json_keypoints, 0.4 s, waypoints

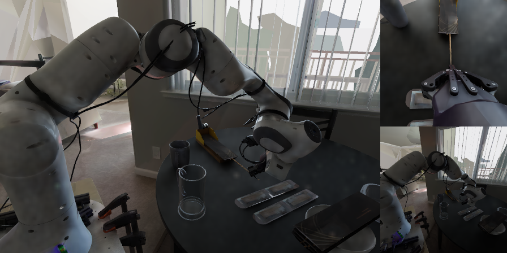R 681 -28 39, 9 60 -80, 99 -15 0, 4. Camera 52 -504 562, 51 76 -39, 83 -56 1
{"arm": {"points": [669.8, -100.4, 134.4, 668.7, -26.6, 39.0, 692.8, -30.3, 39.0]}}

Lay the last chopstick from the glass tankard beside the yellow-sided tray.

{"arm": {"points": [671.3, -93.1, 135.3, 672.5, -20.7, 39.0, 692.4, -23.9, 39.0]}}
